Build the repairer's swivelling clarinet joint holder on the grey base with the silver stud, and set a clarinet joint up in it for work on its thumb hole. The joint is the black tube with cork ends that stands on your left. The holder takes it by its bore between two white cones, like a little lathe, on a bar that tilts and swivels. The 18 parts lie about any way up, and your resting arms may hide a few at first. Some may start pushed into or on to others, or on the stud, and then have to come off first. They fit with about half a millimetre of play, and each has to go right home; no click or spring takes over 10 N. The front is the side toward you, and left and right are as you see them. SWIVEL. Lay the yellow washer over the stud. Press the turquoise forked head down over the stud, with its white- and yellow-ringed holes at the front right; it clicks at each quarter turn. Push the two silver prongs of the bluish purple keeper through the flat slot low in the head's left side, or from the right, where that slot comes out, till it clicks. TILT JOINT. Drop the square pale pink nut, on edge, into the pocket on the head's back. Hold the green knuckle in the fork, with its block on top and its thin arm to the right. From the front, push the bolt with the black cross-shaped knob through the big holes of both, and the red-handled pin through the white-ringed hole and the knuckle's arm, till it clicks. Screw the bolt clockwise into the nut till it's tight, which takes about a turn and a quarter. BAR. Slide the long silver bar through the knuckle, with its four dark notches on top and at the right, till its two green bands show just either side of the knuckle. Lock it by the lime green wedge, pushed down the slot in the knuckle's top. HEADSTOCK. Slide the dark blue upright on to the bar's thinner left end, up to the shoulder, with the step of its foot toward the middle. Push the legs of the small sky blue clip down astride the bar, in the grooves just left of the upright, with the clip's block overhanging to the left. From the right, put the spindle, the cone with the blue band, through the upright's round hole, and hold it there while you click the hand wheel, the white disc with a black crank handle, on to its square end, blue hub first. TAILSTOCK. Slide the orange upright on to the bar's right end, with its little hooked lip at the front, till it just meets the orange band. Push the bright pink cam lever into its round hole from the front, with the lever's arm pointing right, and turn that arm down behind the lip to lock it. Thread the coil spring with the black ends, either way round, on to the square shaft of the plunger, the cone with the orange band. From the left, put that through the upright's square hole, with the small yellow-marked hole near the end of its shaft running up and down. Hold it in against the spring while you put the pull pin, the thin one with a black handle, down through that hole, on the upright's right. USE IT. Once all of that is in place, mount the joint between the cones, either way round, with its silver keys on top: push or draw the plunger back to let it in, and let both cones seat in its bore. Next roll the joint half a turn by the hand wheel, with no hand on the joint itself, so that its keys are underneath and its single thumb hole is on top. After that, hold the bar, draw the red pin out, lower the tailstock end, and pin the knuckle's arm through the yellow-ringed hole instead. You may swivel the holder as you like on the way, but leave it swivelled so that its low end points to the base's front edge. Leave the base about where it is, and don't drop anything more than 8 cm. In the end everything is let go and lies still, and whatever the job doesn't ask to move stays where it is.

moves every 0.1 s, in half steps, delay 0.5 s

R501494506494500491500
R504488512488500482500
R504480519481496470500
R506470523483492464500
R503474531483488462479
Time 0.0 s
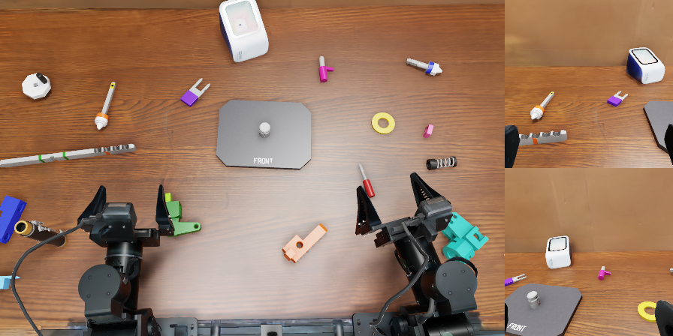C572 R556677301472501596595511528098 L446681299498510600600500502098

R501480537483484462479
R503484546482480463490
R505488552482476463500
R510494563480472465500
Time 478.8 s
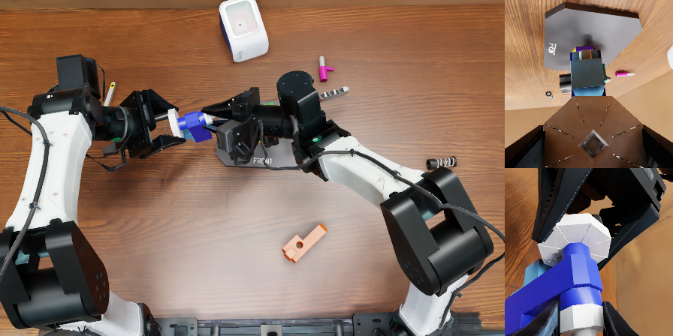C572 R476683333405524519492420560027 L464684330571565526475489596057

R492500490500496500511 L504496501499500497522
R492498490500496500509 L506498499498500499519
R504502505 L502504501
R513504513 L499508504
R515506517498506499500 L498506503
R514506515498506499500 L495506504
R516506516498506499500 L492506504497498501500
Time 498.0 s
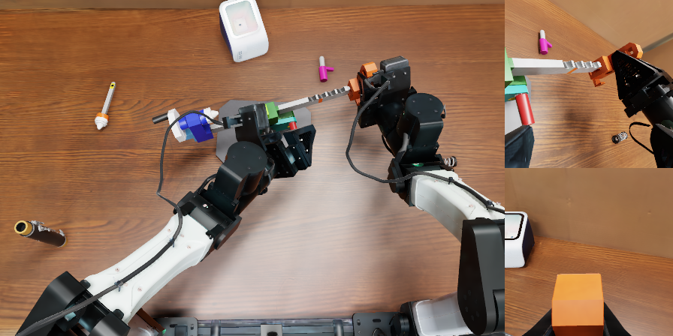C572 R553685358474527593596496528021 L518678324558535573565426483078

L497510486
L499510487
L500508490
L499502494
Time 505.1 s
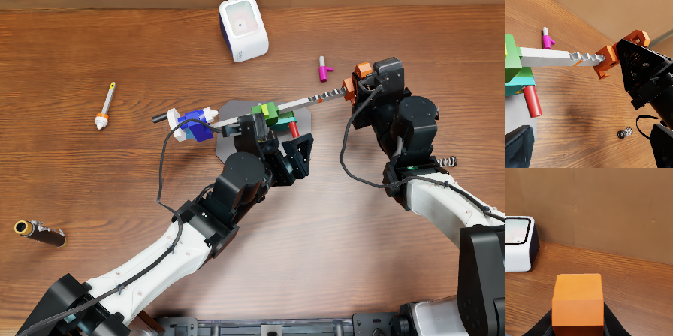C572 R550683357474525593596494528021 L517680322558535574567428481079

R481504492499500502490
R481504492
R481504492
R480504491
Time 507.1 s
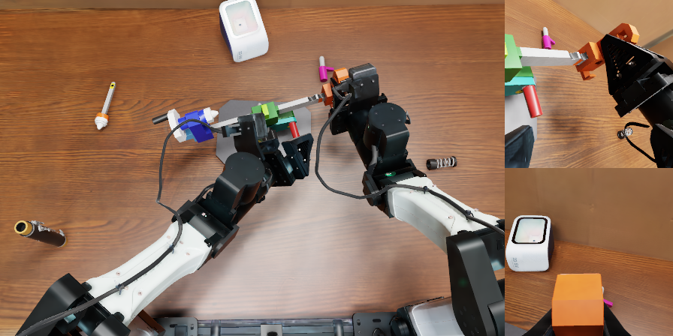C572 R540684354474526593596494528021 L517680322558535574567428481079

hold
hold
hold
hold
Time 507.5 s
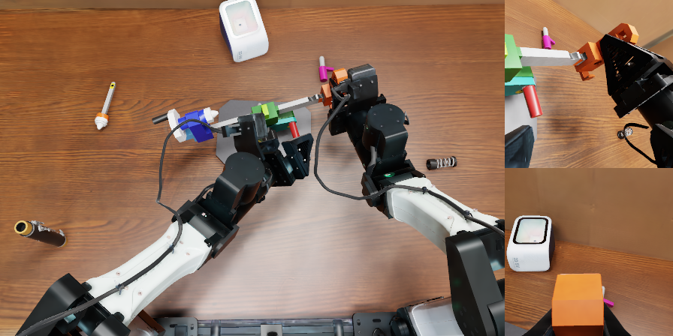C572 R539684354474526593596494528021 L517680322558535574567428481079

hold
hold
hold
R506498502
R511498505
R509498504
R505498503
R503498502
R503498502
R503498502
R503498502
R503498502
R505498503
R503498502
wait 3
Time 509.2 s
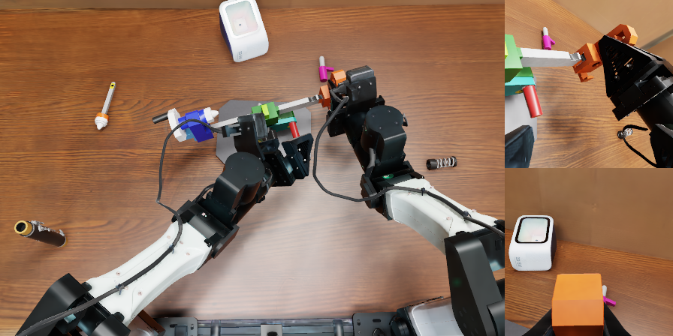C572 R539684354474526593596494528021 L517680322558535574567428481079

R493500500
R489500498
R489500498
R494500498
R494500498
R494500498
R494500498
R494500498
R494500498
R496500499
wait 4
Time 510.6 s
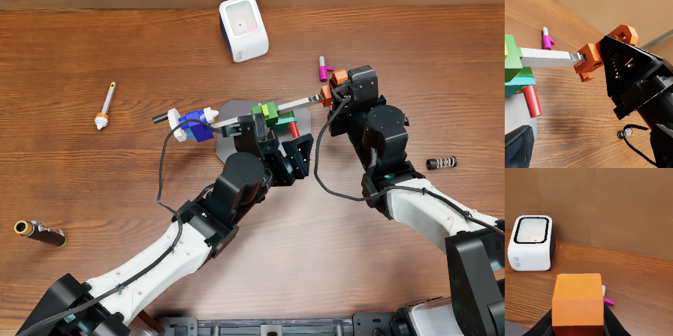C572 R539684354474526593596494528021 L517680322558535574567428481079

R500500500500500500522
R497500501500498500522
R498500499500498500518
hold
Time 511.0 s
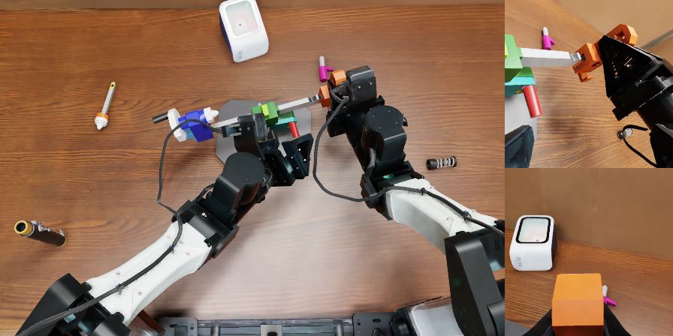C572 R539684354474526593596494528021 L517680322558535574567428481079

hold
hold
hold
hold
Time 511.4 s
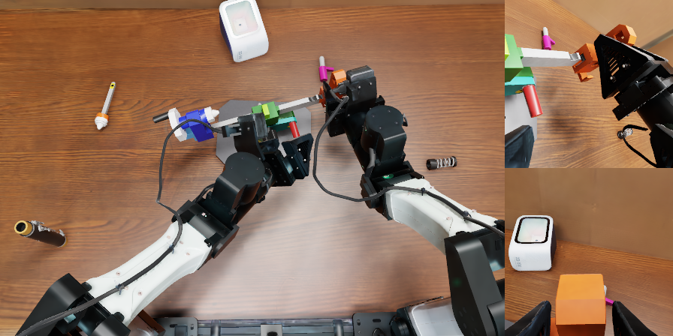C572 R539684354474525593596494528041 L517680322558535574567428481079

R502496489 L495496511501490496500
R506492480 L488490521502480494500
R511490466 L482484534502466489464
R513498456 L475482544505456486464
R514506451494500498500 L471476550505450482483
R514506451494500498500 L466470554506446480500
R515508450494500498500 L465460551509446477500
R515508447494500498500 L464456548511446474500
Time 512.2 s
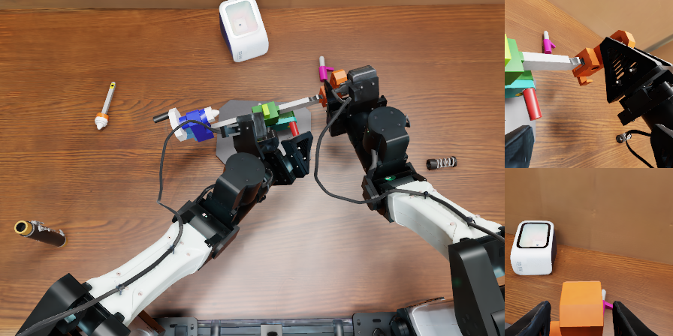C572 R539681352474523594596494528042 L517680323556533576566427484069

R514490469487502498500 L462458542511446474500
R513470492479506498500 L460462538511446474500
R509448533478508500500 L461462532512448472500
R505422567483512503500 L462464527512450472500
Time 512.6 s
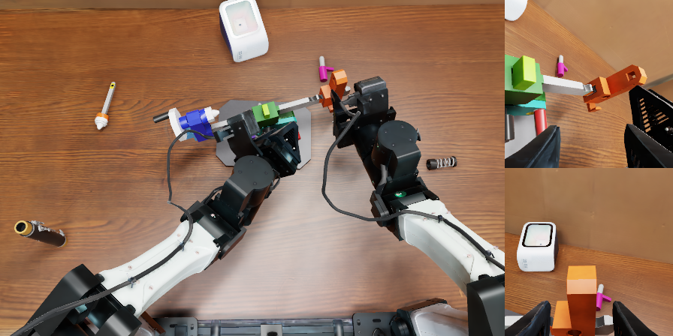C572 R541678345474523594596494528042 L513679328540529587564423496043

R503440563487512505500 L469470520510462478500
R510476570476516503500 L469472517511462476500
R519500578464520500500 L468470515513458475500
R519500568474518502500 L477476513509468480500
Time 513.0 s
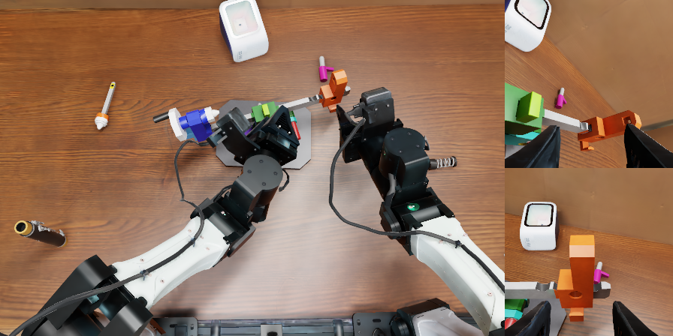C572 R543678339475535591596494528042 L509674332521521595554416506043

R523496569477520501500 L474478509510466478500
R526508569467524499500 L471478507515462474500
R532514577461526497500 L471486504518456471500
R537518576461528497500 L466494501515454471500
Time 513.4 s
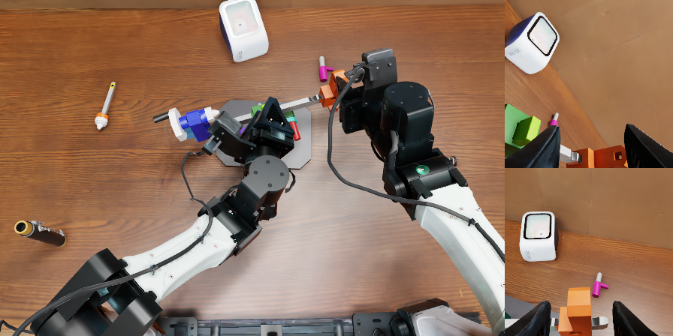C572 R542668348478545587596497526042 L504671334505515599543411511043

R539518563467528499500 L466510496515454471500
R536520554472526498500 L466520493517452468500
R528518536482520498500 L472548491515458474500
R522516525491514499500 L474568489513464477500
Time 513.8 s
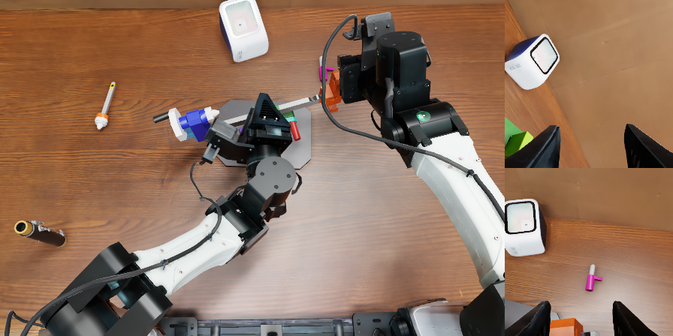C572 R543667357485561578598499520042 L501669335491509599531406511043

R519516515496512499500 L476576489509470484500
R518518512496510499500 L474582485502474489500
R518520512495508497500 L476580481502480494500
R518520512495508497500 L476574481502482494500
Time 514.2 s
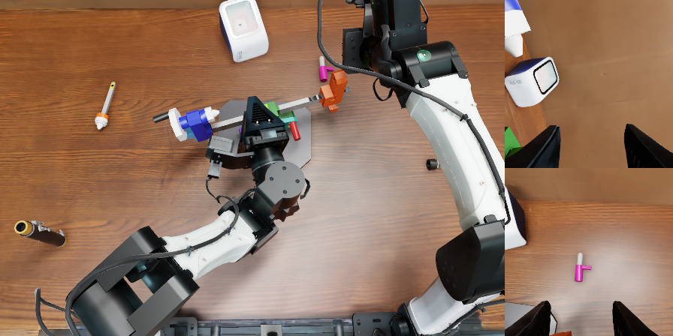C572 R546669365493575566600500510042 L497672334471503596515401508043

R516518509495506497500 L478570483498486499500
R509512504 L481556485497488501500
R503504502 L483546486497490501500
L487540487497492501500
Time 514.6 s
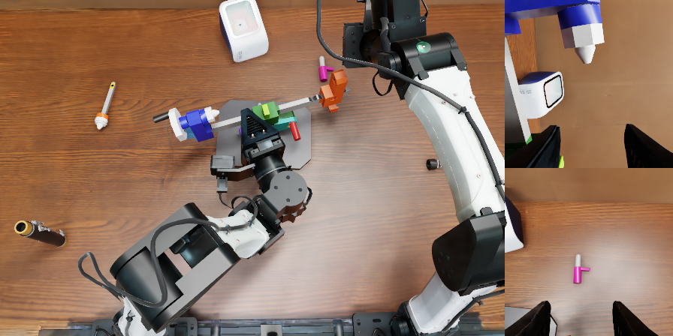C572 R547668366494575565600501507042 L494681333459500591503400502043

L486536488497494501500
L488534489499494502500
L488534489
L488536489497494505500
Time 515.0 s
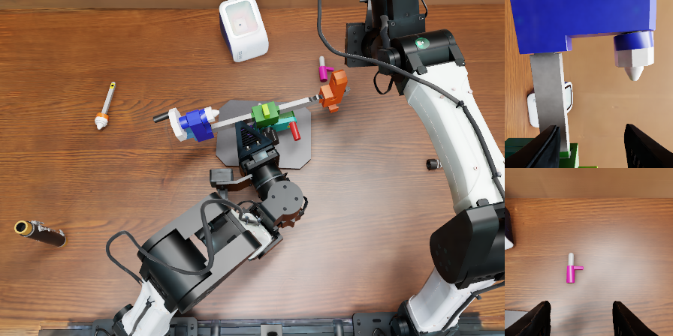C572 R549671368497577564600500505042 L492689331453500588499400500043

L490534490494496505500
L491526492494496505500
L495522494495496504500
L496518495497498505500
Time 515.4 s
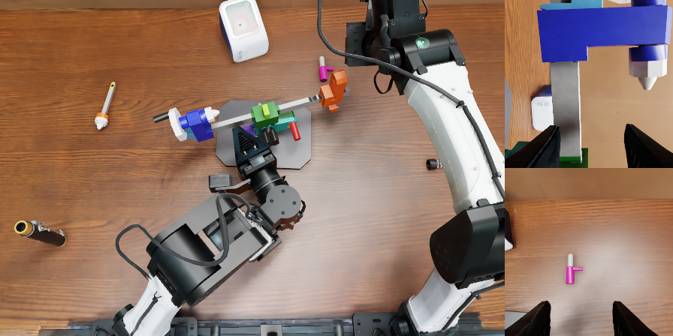C572 R549671368498577564600499504042 L491692329451500587496400498043

L496518495497498505500
L496518495495498507500
L498516496493498507500
L497512498497498505500
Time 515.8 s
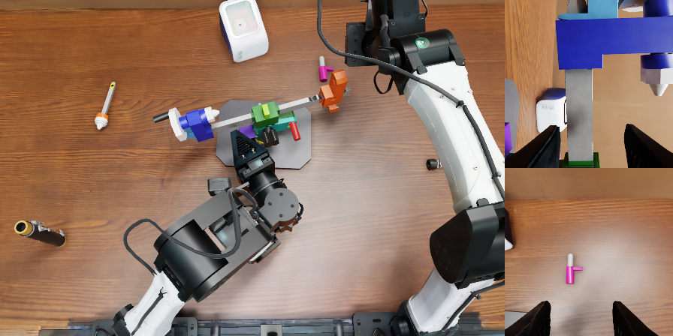C572 R549671368498577564600499504042 L490695329450500587496400498043

L497506498
L497504498
L498504499
hold
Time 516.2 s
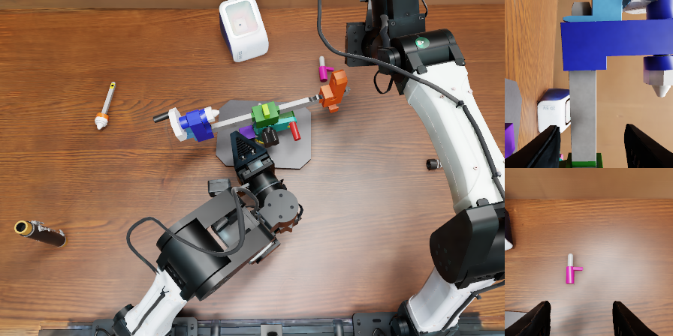C572 R549671368498577564600499504042 L490696328450500587497400498043

hold
L488502514499500497500
L479502527499500494500
L479498527503500488500
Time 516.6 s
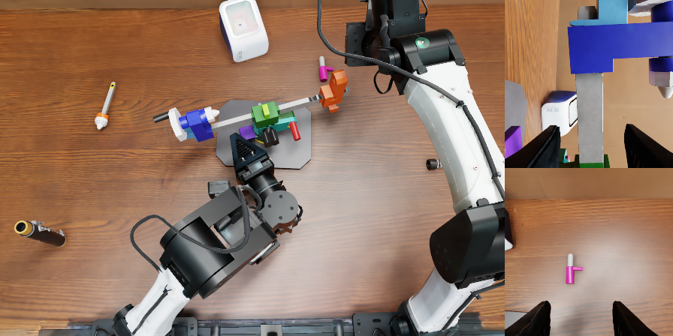C572 R549671368498577564600499504042 L489697328449500586498400499043

L477484533510500482500
L483476532511502483500
L487474533509502487500
L491472528510502490500
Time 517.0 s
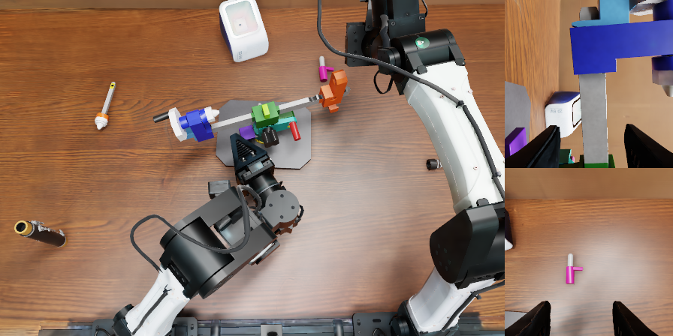C572 R549671368498577564600499504042 L489699328449501586501400502043

L494472527510502490500
L495470528510502490500
L494472530508502491500
L496472527508502491500
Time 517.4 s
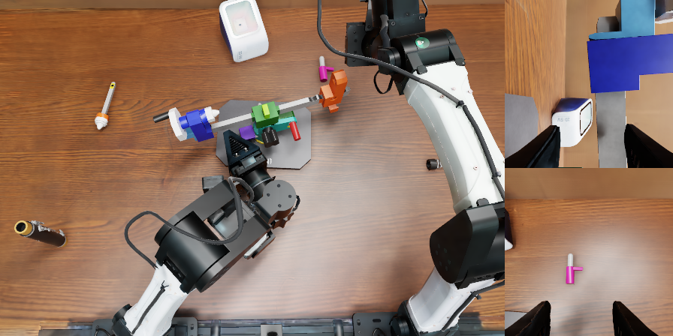C572 R549671368498577564600499504042 L485701331448503585500400503043

L497472525508502491500
L499472526508500491500
L499472523508500491500
L500472522508500491500
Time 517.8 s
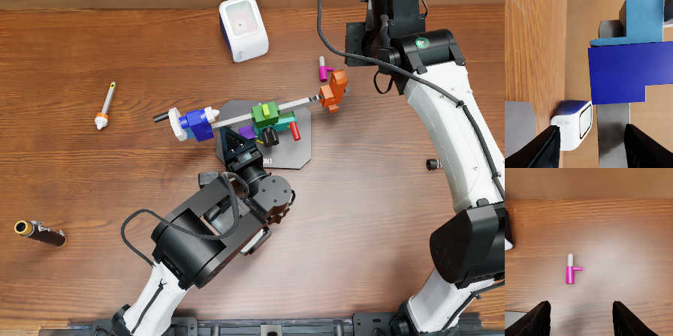C572 R549671368498577564600499504042 L484701333448503586499400503043

L501472520508500491500
L501472520508500491500
L501472520508500491500
L501474516508500491500
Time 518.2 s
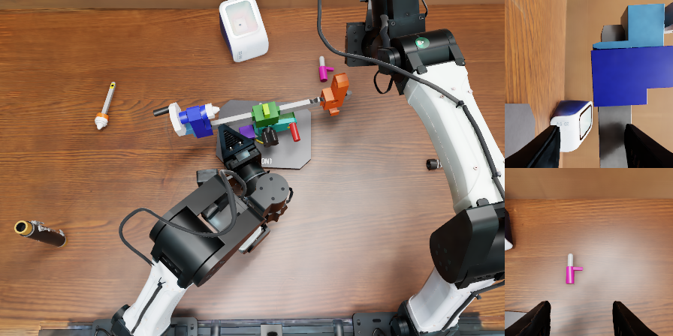C572 R549671368498577564600499504042 L483701334449503586499400503043

L503478509507502493500
L504482505506502495500
L502492501
hold
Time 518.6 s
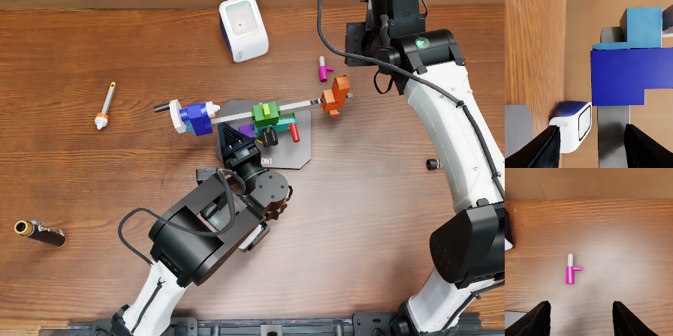C572 R549671368498577564600499504042 L483701335448503586498400503043

hold
hold
hold
L500500500500498500460
